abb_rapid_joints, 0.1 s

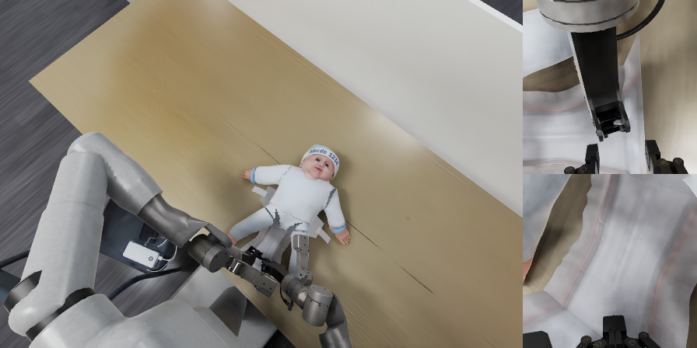R joints 24 38 -71 -99 86 42 -14, 235 24 15, -4 62 -78, 47 -68 -56, 0. L joints -53 51 104 -129 -52 49 15, 209 39 75, 16 -41 -90, -98 -18 -10, 40. Camera 246 53 937, 21 18 -96, 67 -74 0
T_ROB_R: MoveAbsJ [23.6,38.1,-71.3,-99.1,85.9,42.1,-13.9], vmax, fine, tool0;
T_ROB_R: g_MoveTo 0.0;
T_ROB_L: MoveAbsJ [-52.9,50.6,104.1,-129.5,-51.8,49.2,15.1], vmax, fine, tool0;
T_ROB_L: g_MoveTo 39.6;

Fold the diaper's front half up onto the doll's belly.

T_ROB_R: MoveAbsJ [23.6,38.2,-71.6,-99.0,86.1,42.6,-14.4], vmax, fine, tool0;
T_ROB_L: MoveAbsJ [-53.6,51.6,103.5,-130.9,-53.1,50.7,14.6], vmax, fine, tool0;
T_ROB_L: g_MoveTo 38.4;
